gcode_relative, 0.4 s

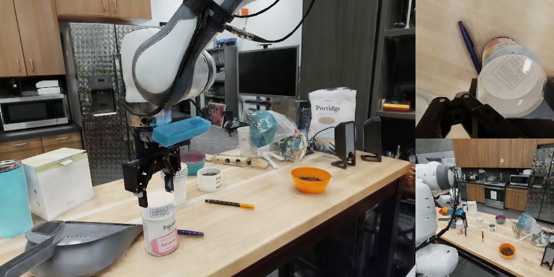R 481 269 117, 0 0 -100, -28 96 0, 78. Camera -26 522 390, 76 -60 -25, -63 -78 -4

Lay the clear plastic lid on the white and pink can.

G91 G1 X-0.4 Y0.6 Z-14.8 A0.0 B0.0 C0.0 S37.6
